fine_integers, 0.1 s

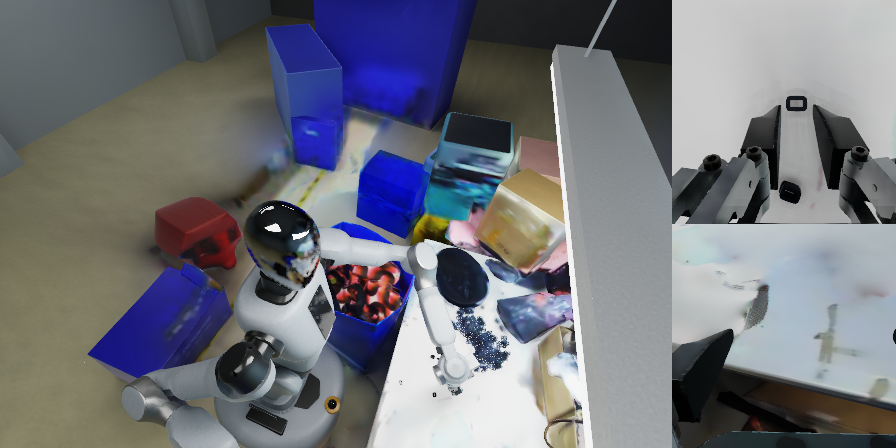R 300 -337 179, 80 21 -57, 24 -97 -1, 98. L 547 138 26, 19 18 -97, 70 -72 0, 23. Camera 309 -410 1347, -26 64 -72, 93 38 0
30010,-33679,17860,-26572,-3141,-13944,9840,54700,13778,2565,-27990,-11322,-3691,2310

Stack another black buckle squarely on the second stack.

30010,-33679,17860,-26572,-3141,-13944,9840,54781,13790,2234,-27983,-11317,-3691,2364
